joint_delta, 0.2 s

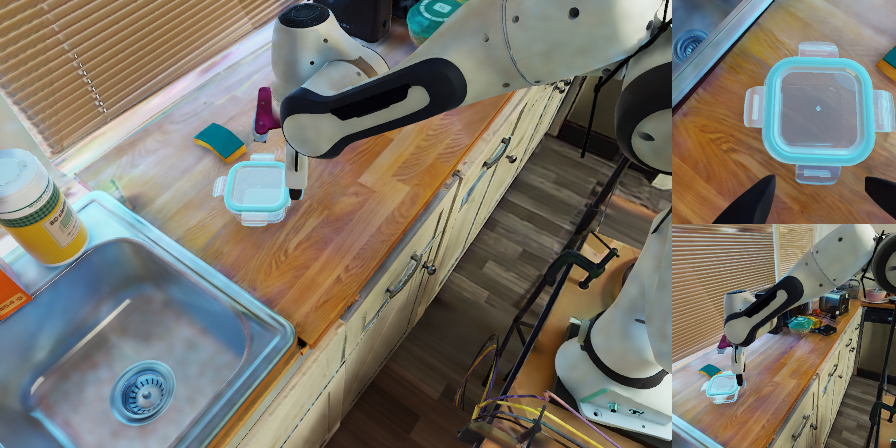R joints 7 13 -10 -114 5 133 13, 617 -22 280, 7 4 -100, 45 -89 -1, 83. Camera 282 473 984, 26 -50 -82, -89 -46 0

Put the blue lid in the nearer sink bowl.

R500503498495501509500501
